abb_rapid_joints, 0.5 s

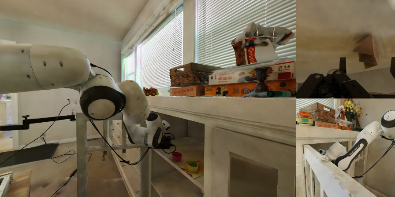R joints -19 81 31 -69 -49 182 -9, 835 141 33, 62 33 -71, -56 83 -10, 60. Camera 192 -462 394, 64 77 -3, 77 -64 0
MoveAbsJ [-18.6,81.0,31.4,-68.8,-48.7,181.9,-9.3], vmax, fine, tool0;
g_MoveTo 59.9;

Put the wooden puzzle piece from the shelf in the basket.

MoveAbsJ [-17.8,84.1,33.0,-64.5,-48.4,179.2,-11.2], vmax, fine, tool0;
g_MoveTo 60.1;
